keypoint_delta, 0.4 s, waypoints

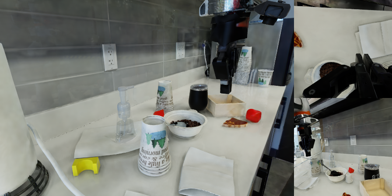R 192 112 406, 9 99 6, -61 11 -78, 7. Camera 320, -1 31 95, 100 3 0

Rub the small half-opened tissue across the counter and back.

R476551478496501479508497489
